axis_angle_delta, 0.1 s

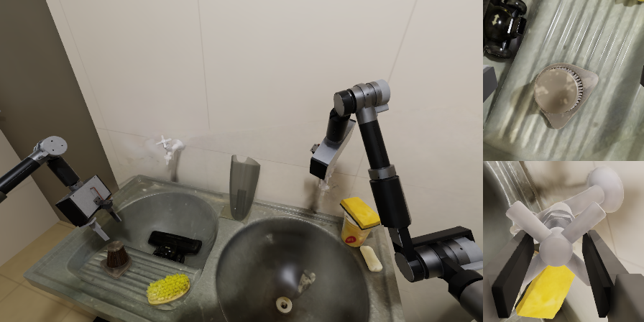R 719 -263 284, 44 -20 -87, 65 -59 47, 27. L 636 426 109, -16 -42 -89, -97 -9 22, 82. Base. Camera 139 0 704, 83 0 -56, 0 -100 0

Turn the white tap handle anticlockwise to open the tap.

right position: 0.0 0.0 0.0; rotation: -0.44 0.20 0.87 23.4; gripper: 2.6
left position: 0.0 0.0 0.0; rotation: -0.91 -0.38 -0.16 0.1; gripper: 8.2
base: 0.0 0.0 0.0
